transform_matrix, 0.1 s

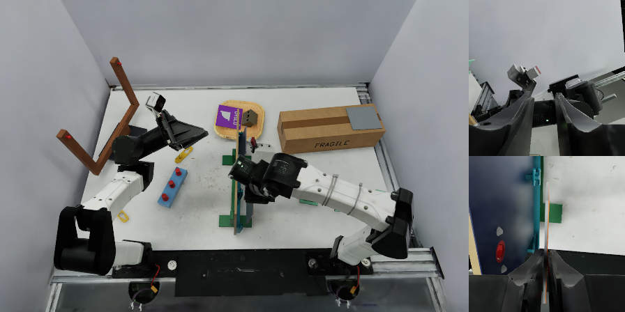R 155 -35 191, 41 13 -90, -3 -99 -15, 3. L 277 103 350, 33 -90 27, -34 15 93, 23. Camera -161 5 959, 51 1 -86, -1 -100 -2
right matrix: 0.910 -0.025 0.413 0.155 -0.087 -0.988 0.130 -0.035 0.405 -0.154 -0.901 0.191; gripper: 0.003
left matrix: 0.881 -0.338 0.332 0.277 0.400 0.153 -0.904 0.103 0.254 0.929 0.270 0.350; gripper: 0.023

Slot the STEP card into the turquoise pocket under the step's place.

right matrix: 0.912 -0.053 0.408 0.155 -0.113 -0.986 0.126 -0.026 0.395 -0.161 -0.904 0.193; gripper: 0.000
left gripper: 0.024
